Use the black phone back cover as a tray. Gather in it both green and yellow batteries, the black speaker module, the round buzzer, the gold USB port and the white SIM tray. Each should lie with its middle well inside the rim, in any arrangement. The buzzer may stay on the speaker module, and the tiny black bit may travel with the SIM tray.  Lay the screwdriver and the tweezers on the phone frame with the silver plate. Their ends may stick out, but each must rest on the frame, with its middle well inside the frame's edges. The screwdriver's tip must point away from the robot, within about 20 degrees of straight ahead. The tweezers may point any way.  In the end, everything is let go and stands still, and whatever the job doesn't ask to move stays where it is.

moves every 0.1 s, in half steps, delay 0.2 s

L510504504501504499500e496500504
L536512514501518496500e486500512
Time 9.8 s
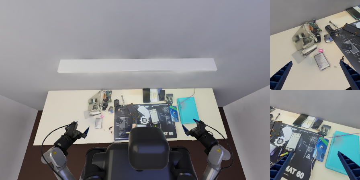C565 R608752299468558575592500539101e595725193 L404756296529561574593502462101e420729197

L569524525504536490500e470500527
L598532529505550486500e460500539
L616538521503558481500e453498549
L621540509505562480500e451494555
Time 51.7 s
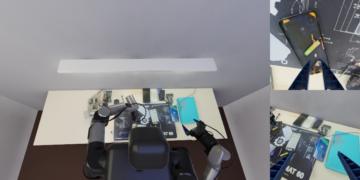C565 R608752299468558575592500539101e595725193 L493810347497599515403501476022e450710299

L382504614535498512500e466504496
L444502544513500506500e484502497
L489504506
hold
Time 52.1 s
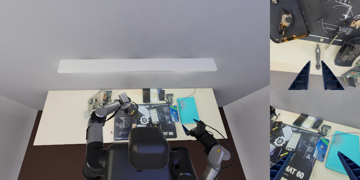C565 R608752299468558575592500539101e595725193 L476810365491594533403500475022e447711298

L503502497
L504502496
L503502497
hold
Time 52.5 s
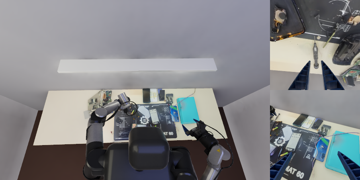C565 R608752299468558575592500539101e595725193 L476810365491594533403500475022e446711298

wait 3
L501506501
L500512503
L500512503
L499510501
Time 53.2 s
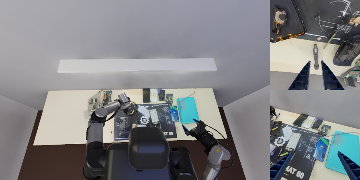C565 R608752299468558575592500539101e595725193 L476812366491594533403500475022e447712298

L500510500
L500510500
L501510501
L501506501
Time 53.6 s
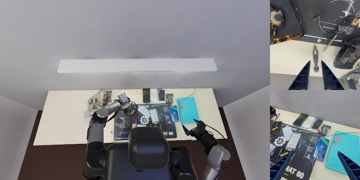C565 R608752299468558575592500539101e595725193 L476814366491594533403500475022e449713297

L501504499
L501506499
L501508499
L501508499
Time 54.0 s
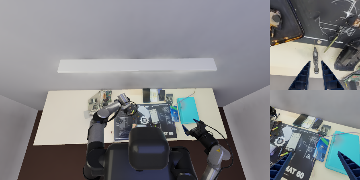C565 R608752299468558575592500539101e595725193 L476815366491594533403500475022e450714297

L500506500
L500506500
L501508499
L501506499
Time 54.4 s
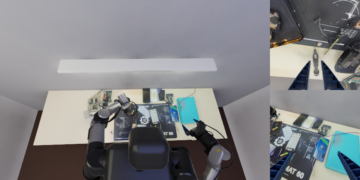C565 R608752299468558575592500539101e595725193 L475816366491594533403500475022e450714297

L501506499
L500506500
L501508499
L501504499
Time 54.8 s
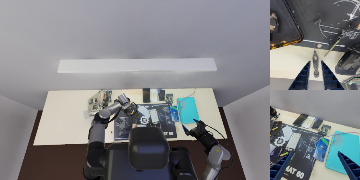C565 R608752299468558575592500539101e595725193 L475817366491594533403500475022e451715296

hold
hold
hold
L500500500500500500478
L500500500500500500478
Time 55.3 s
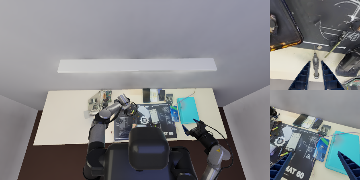C565 R608752299468558575592500539101e595725193 L476818366491594533403500475017e452715296

L500500500500500500489
L500500500500500500489
L500500500500500500489
L500492500
L500484500
L497476503
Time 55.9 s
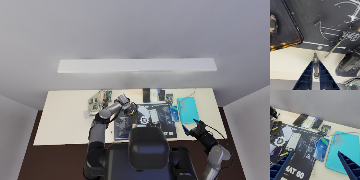C565 R608752299468558575592500539101e595725193 L476817366492594533403500475011e451715297

L496470504
L497468506
L497468506
L499472504
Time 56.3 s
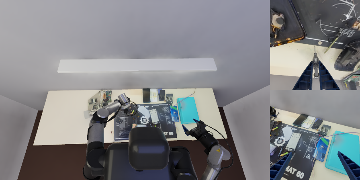C565 R608752299468558575592500539101e595725193 L476812365491594533403500475011e448712298

L497472506
L497468506
L499466504
L499468504
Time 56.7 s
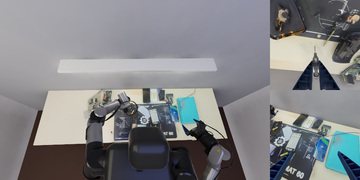C565 R608752299468558575592500539101e595725193 L476806366491594533403500475011e445708299

L499472504
L499484504
L499494504
L499496501
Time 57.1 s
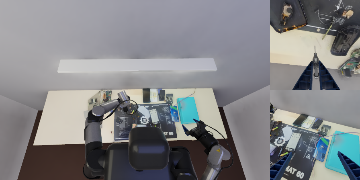C565 R608752299468558575592500539101e595725193 L476802366491594533403500475011e443706300

L499496501
L497498503
L496498504
L497498503
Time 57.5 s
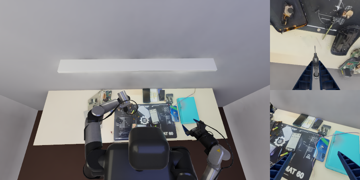C565 R608752299468558575592500539101e595725193 L476802366491594533403500475011e443706300

hold
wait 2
L500500500500502500490e496500499
L500502494500508500490e491500498
L499506489497518503490e484498497
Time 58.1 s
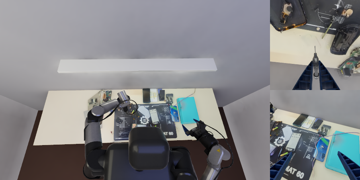C565 R608752299468558575592500539101e595725193 L476802366491594533403500475011e442706300

L496512480496526504490e480498495
L496514475495532503490e473498494
L493516466493540505490e467498492
L494518459492544506490e464498492
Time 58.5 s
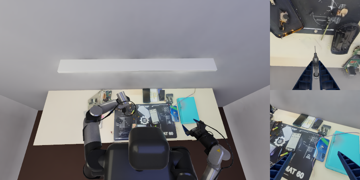C565 R608752299468558575592500539101e595725193 L476803363496594533400497494011e438705299

L494520449492550506490e461496489
L494520441493554505490e455494487
L492520434493556505490e454494485
L493518427493558505490e454494483
